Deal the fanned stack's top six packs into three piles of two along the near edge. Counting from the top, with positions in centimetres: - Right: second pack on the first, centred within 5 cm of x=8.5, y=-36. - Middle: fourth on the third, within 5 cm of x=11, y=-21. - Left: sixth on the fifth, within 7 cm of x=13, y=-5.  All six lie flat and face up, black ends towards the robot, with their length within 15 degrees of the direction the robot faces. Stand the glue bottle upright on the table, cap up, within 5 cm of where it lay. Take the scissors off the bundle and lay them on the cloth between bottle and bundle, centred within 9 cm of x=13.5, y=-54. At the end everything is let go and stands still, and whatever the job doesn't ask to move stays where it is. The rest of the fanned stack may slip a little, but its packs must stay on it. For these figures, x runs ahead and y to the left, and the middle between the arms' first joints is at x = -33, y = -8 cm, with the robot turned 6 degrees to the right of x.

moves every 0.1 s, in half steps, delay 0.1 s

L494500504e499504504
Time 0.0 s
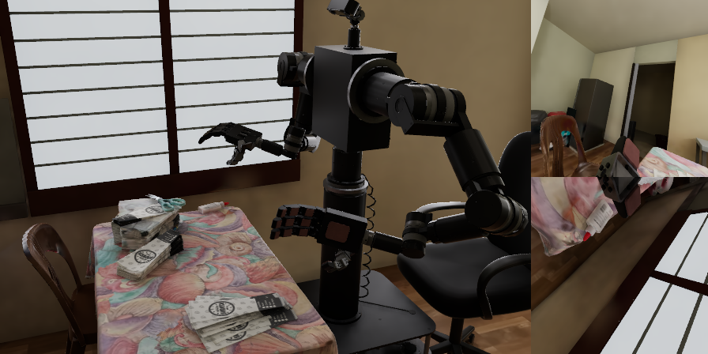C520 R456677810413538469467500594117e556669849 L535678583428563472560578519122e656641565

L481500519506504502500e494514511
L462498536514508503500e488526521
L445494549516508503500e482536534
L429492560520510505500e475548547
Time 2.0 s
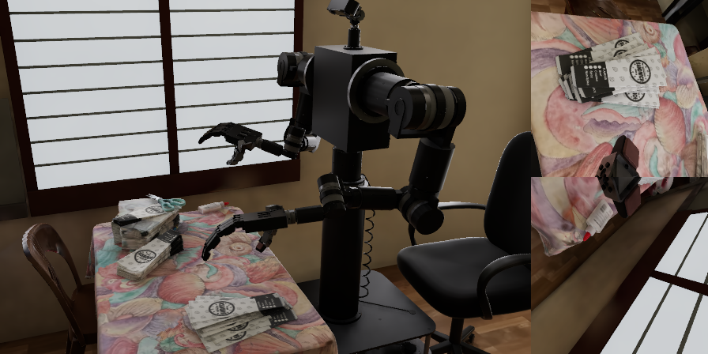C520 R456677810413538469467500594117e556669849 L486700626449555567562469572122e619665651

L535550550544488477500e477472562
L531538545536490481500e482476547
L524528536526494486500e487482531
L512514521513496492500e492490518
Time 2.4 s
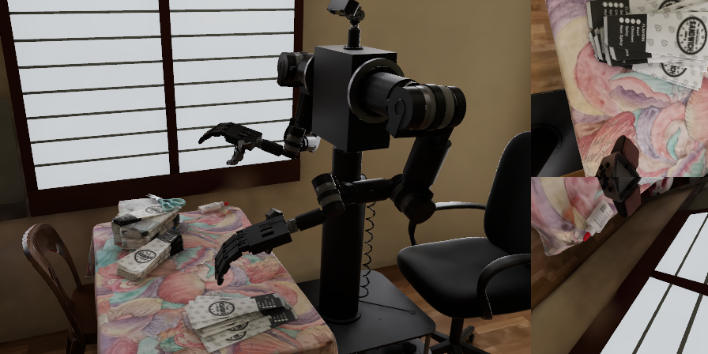C520 R456677810413538469467500594117e556669849 L494711636452540578548437561122e615659663

L504504508505498498500e497496508
hold
hold
hold
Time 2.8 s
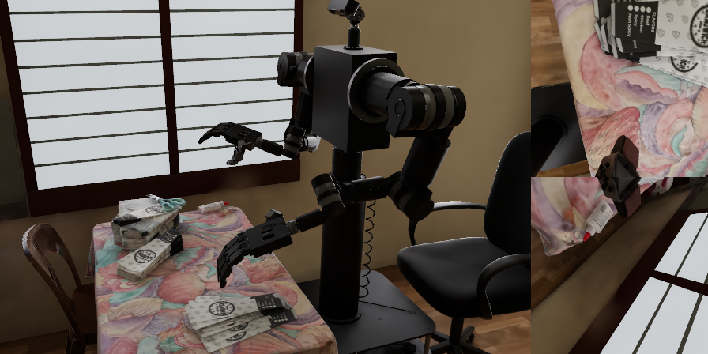C520 R456677810413538469467500594117e556669849 L494711637451538579547435560122e614659664

hold
L500512500500500500495
L497524501500500500495
L497528501
L496528501
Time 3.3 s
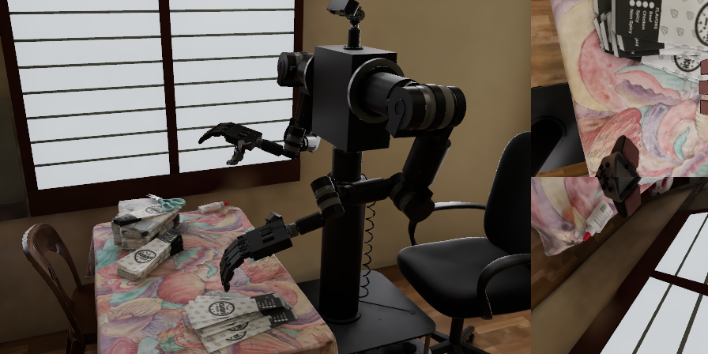C520 R456677810413538469467500594117e556669849 L494715638451538579547435560117e614659663

L496522501
L501518492
L503518484
L505510479
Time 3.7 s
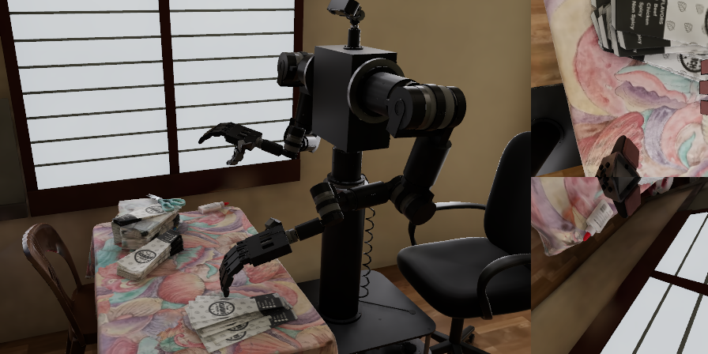C520 R456677810413538469467500594117e556669849 L494719637451538579547435560117e615661660

L507502475e500506487
L507500473
L508498471
L508500477
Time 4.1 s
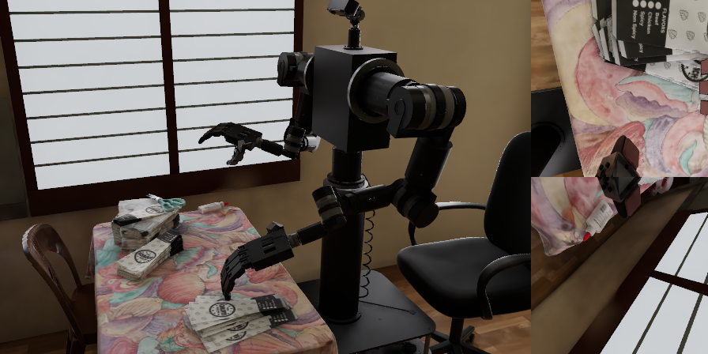C520 R456677810413538469467500594117e556669849 L495720631452538579547435560117e615662657

L503488492
L499476502
L499474504
L499480502
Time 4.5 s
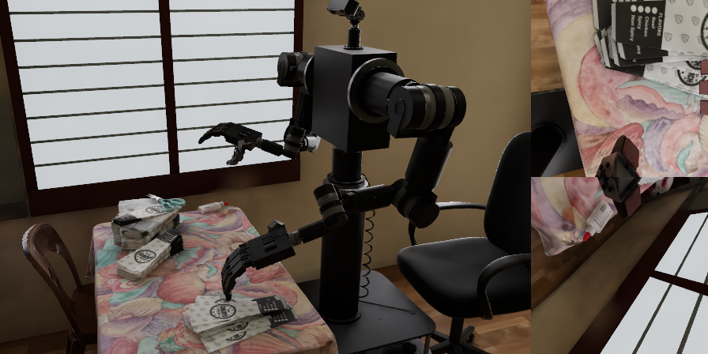C520 R456677810413538469467500594117e556669849 L496716630452538579547435560117e615662657

L501482498
L503488491498502499500
L506494483
L508500477496504501500
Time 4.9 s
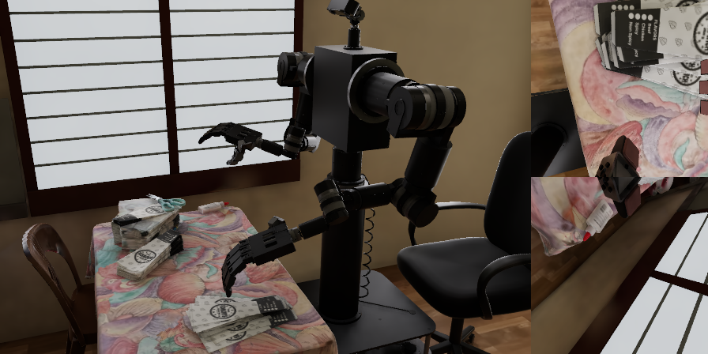C520 R456677810413538469467500594117e556669849 L496713628452539579547436560117e615662656

L508504475496504501500
L509504474496504501500
L510502472496504501500
L512502472496504501500
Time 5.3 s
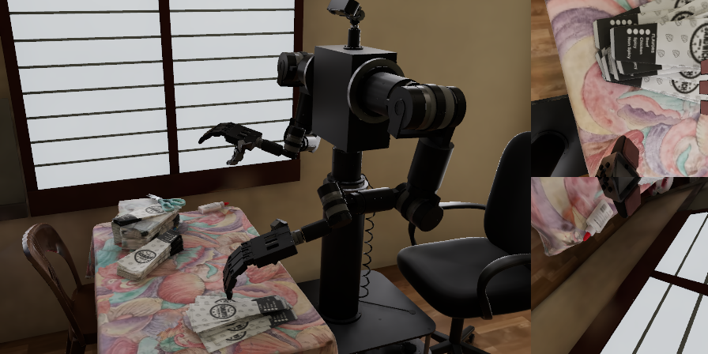C520 R456677810413538469467500594117e556669849 L498714624454541579549438561117e617664651

L511504474494506500500
L508504477496504501500
L508502477496502501500
L509502474496504501500
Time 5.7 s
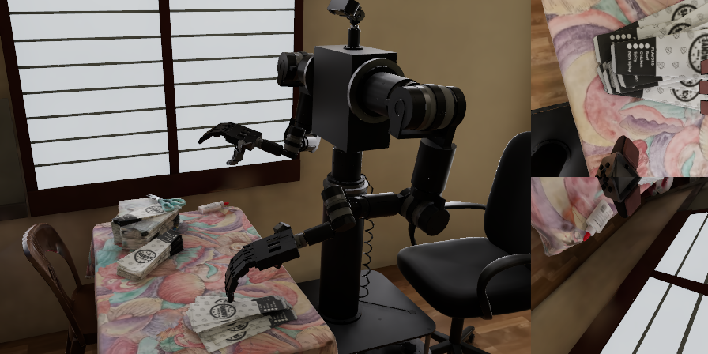C520 R456677810413538469467500594117e556669849 L500715618457544579551440562117e620666644

L509504474496506501500
L510504472494504500500
L509502474496504501500
L509502474496504501500
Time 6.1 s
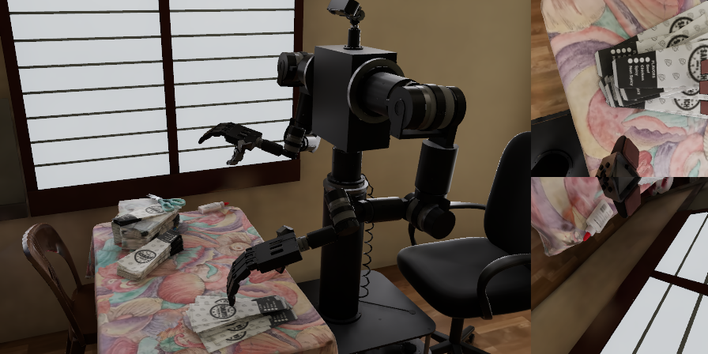C520 R456677810413538469467500594117e556669849 L502715613459546579553442562117e622668638

L508502475
L508502477496504501500
L510504478496504501500
L510504478496504501500
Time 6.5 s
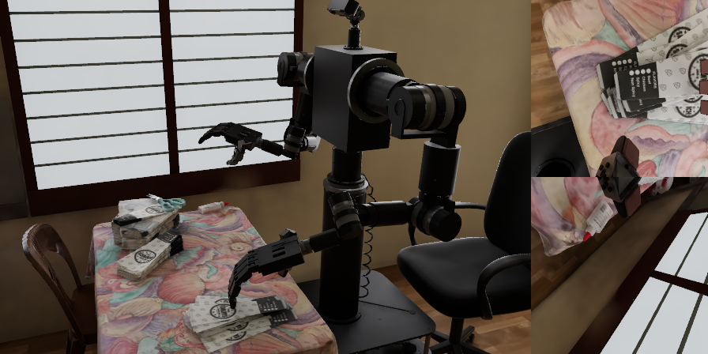C520 R456677810413538469467500594117e556669849 L504716607461549578556445562117e625668631

L507502479
L507502481498502499500
L505502485496502499500
L505502485496502501500
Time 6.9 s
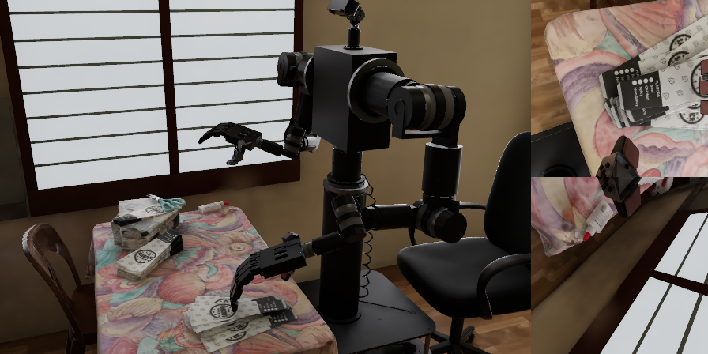C520 R456677810413538469467500594117e556669849 L506716604463551578557446562117e627669627

L505500487
L504502489498502499500
L504502489
L503500491497502501500
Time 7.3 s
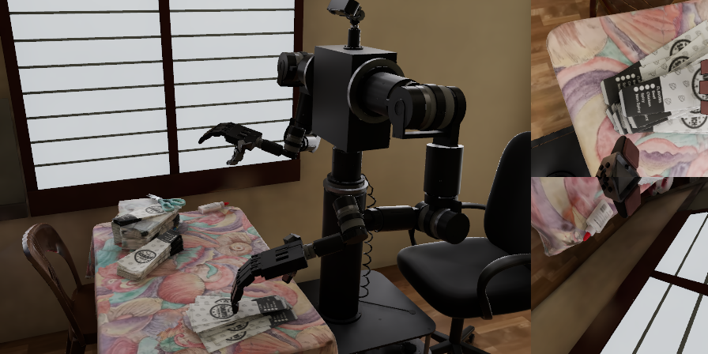C520 R456677810413538469467500594117e556669849 L506717601464552577557447562117e628669624

L503500491
L502500494
L501502496
L502504494
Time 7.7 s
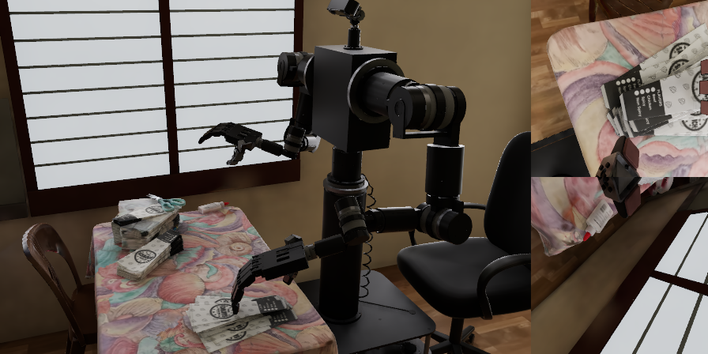C520 R456677810413538469467500594117e556669849 L507717600464552577558448562117e629669622

L502504494500502500500
L502502494
L500502494
L501502496498502499500
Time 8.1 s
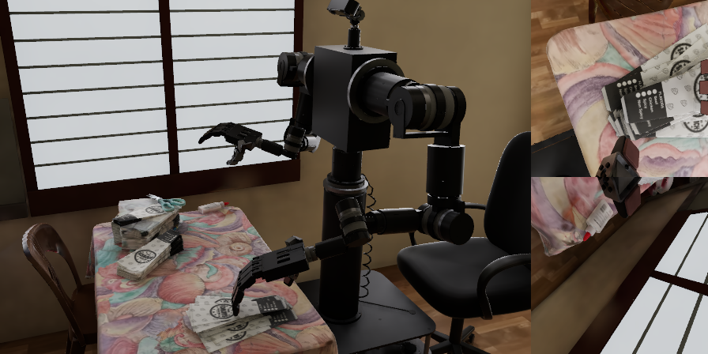C520 R456677810413538469467500594117e556669849 L507717599465552578559448562117e629669620

L501502496
L499502496
L502502494
L501500496
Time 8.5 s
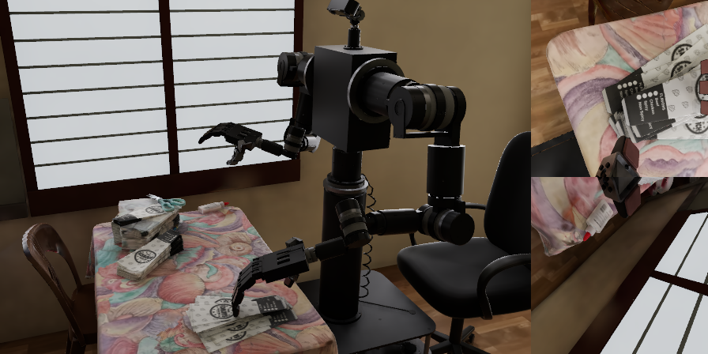C520 R456677810413538469467500594117e556669849 L507718598465553577559448562117e629668619

L501502498
L500504500
L500504500
L500504500
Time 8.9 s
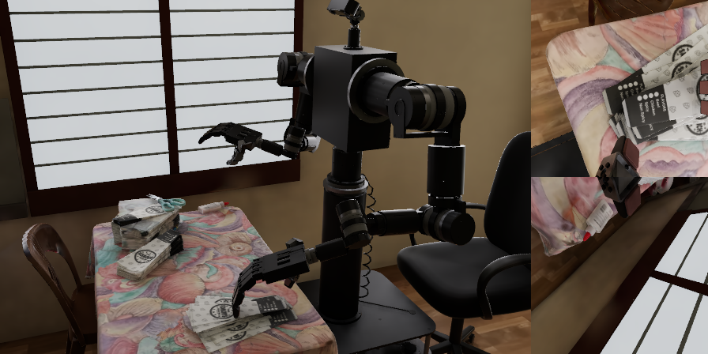C520 R456677810413538469467500594117e556669849 L508718598466553577559448562117e629668618

L500504500
hold
hold
hold
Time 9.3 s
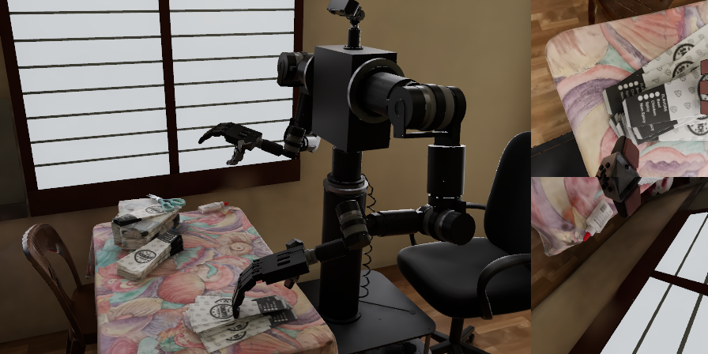C520 R456677810413538469467500594117e556669849 L508719598466553577559448562117e629668618

hold
L500502500
L500504500
L500504500
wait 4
L497496509496492501500
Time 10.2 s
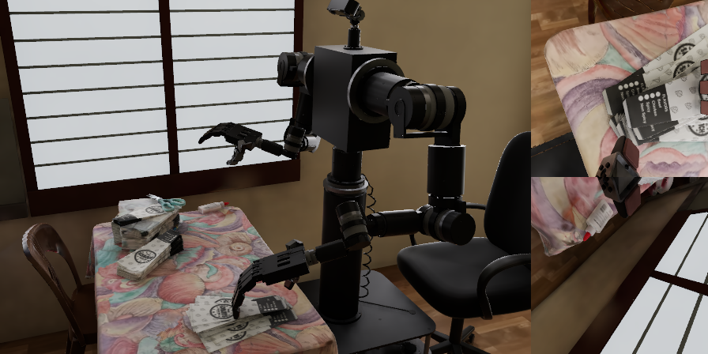C520 R456677810413538469467500594117e556669849 L508720598465553577559448562117e629668622

L493492521494482500500
L495492528496482501500
L507494509498492499500
L518500491
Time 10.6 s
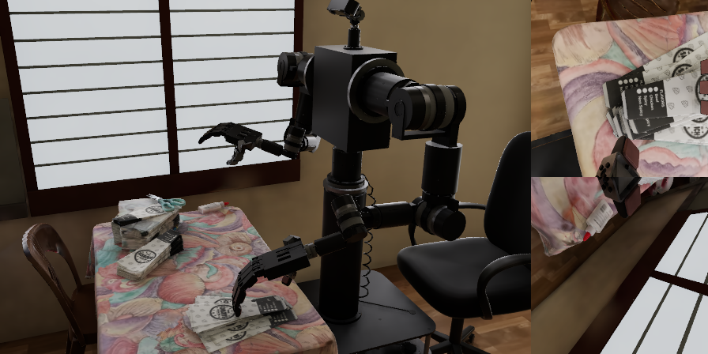C520 R456677810413538469467500594117e556669849 L507718601458556572553451569117e628668632

L521500482
L523500483
L525502483
L519502488
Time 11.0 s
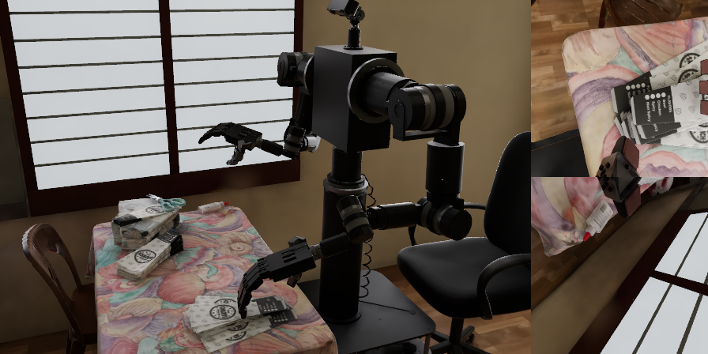C520 R456677810413538469467500594117e556669849 L511718598458556572552450569117e632668630

L517500487
L520500484
L523500483
L523500483
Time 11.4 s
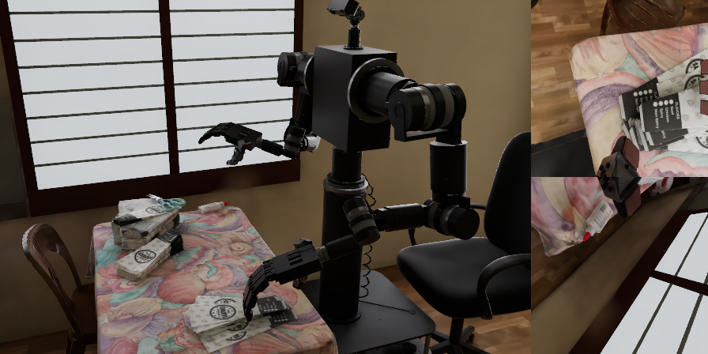C520 R456677810413538469467500594117e556669849 L516718595458556572552450569117e636667627

L523502483
L517502487
L508504494
L503508499
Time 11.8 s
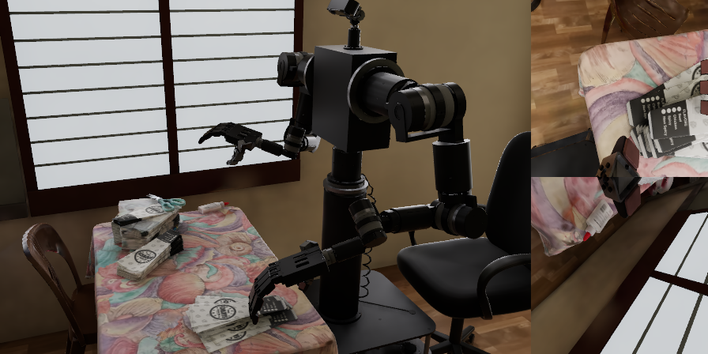C520 R456677810413538469467500594117e556669849 L519718592458556571552451569117e640666623

L499508504
L496508505
L490504511
L485500520
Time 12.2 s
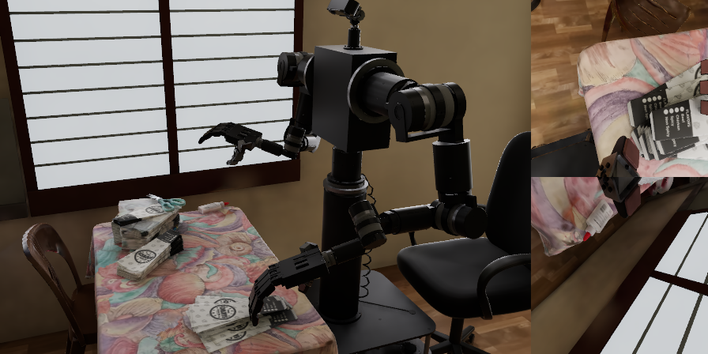C520 R456677810413538469467500594117e556669849 L519720593458556571552451570117e639666624

L481500523
L481500523
L484500522
L485500520
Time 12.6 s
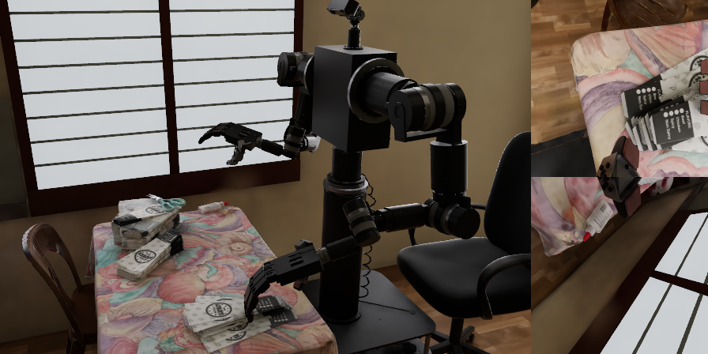C520 R456677810413538469467500594117e556669849 L515720597458556571552451570117e636667628

L482500521
L481500523
L483500524
L485500520
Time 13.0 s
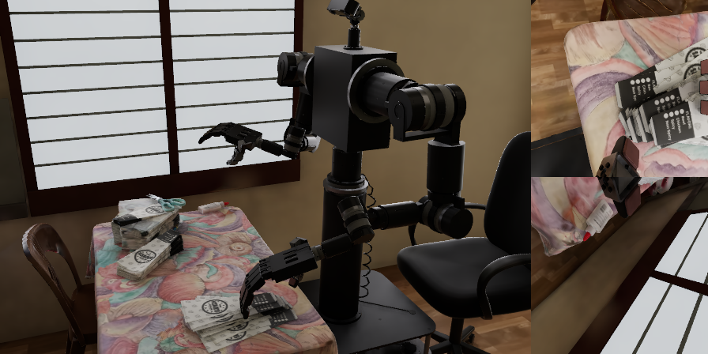C520 R456677810413538469467500594117e556669849 L511720602458556571552451570117e632667633

L483498519
L482498521
L481500523
L481500523
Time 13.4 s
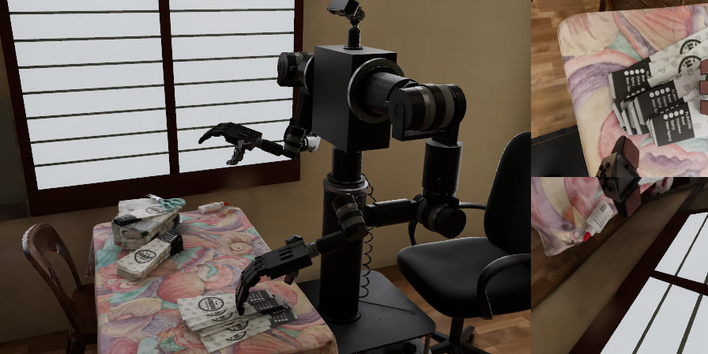C520 R456677810413538469467500594117e556669849 L508720606458556571552451570117e628667638

L483498524
L484498522
L482500521
L482500521
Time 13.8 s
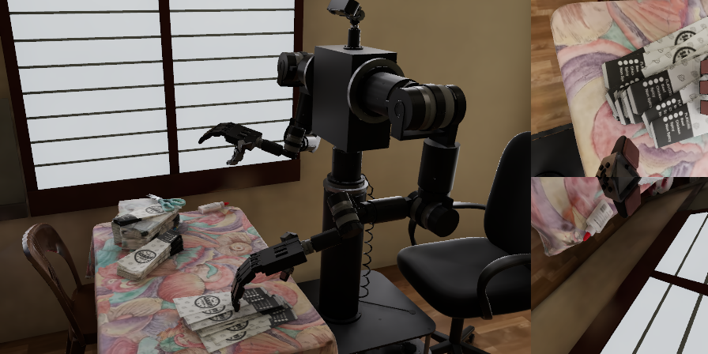C520 R456677810413538469467500594117e556669849 L505720611458556571552451570117e625667642

L484500522
L485500520
L486500516
L488500515
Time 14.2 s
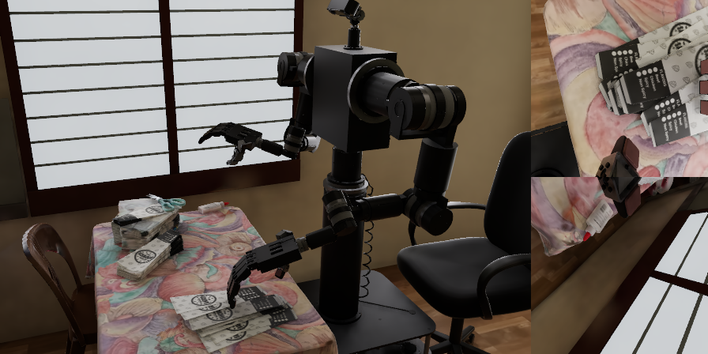C520 R456677810413538469467500594117e556669849 L501720615458556571552450569117e622666646

L488500515
L493486508
L497474503
L500472500
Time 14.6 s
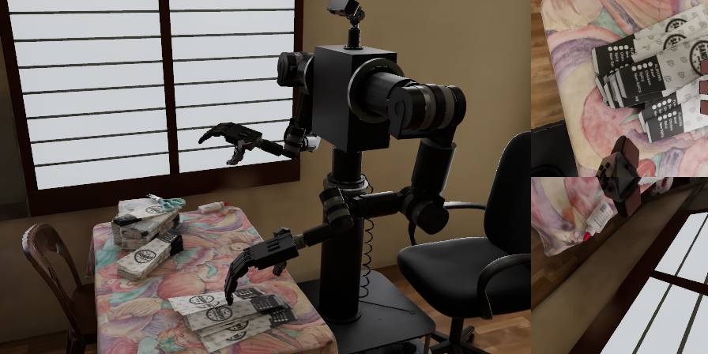C520 R456677810413538469467500594117e556669849 L500718617458556571552450569117e620665649

L500472500
L497472501e488492523
L497482501e489492519
L499494502
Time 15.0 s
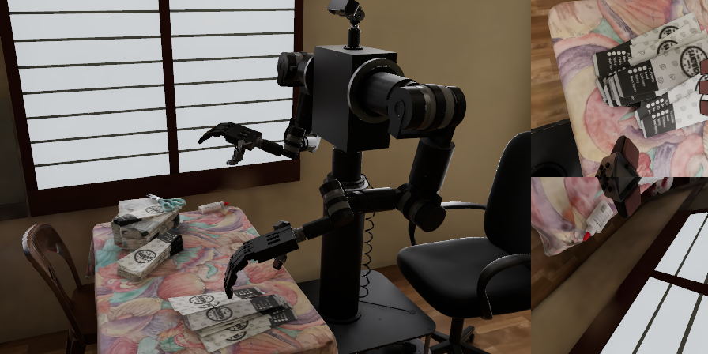C520 R456677810413538469467500594117e556669849 L500713617458556571552451569117e618664651

hold
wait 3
L487504514504498501500e489498507
L453514556515498501500e462492525
L419520605525500500500e431482542
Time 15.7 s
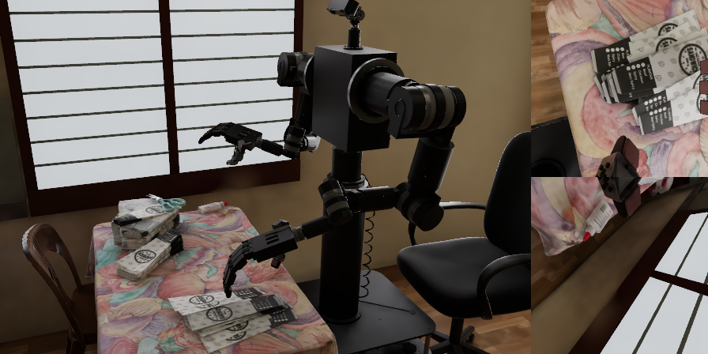C520 R456677810413538469467500594117e556669849 L495714623457552574552447567117e614662655

L405514634529502502500e420472548
L413502635525504500500e429470545
L443496599516504501500e452478530
L477496541506504502500e481490512
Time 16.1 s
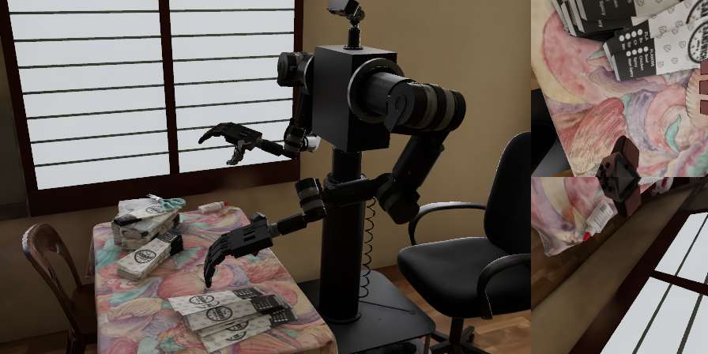C520 R456677810413538469467500594117e556669849 L478716648459538583553437556117e602658663

L495498507
hold
hold
hold
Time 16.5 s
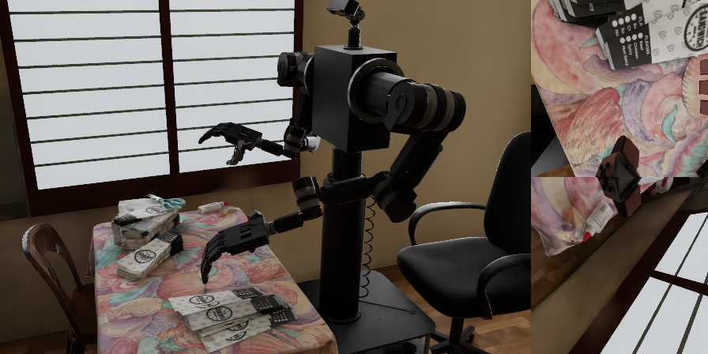C520 R456677810413538469467500594117e556669849 L478716649459538583554436555117e600658663

L500512500
L500524500
L503528499
L503526497
L504520495
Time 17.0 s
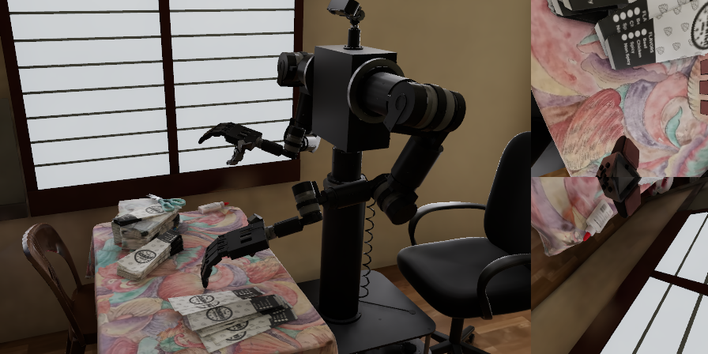C520 R456677810413538469467500594117e556669849 L478720649459538583554436555117e601659661

L505512493500498500500
L508506488
L512502485501496498500
L508500488
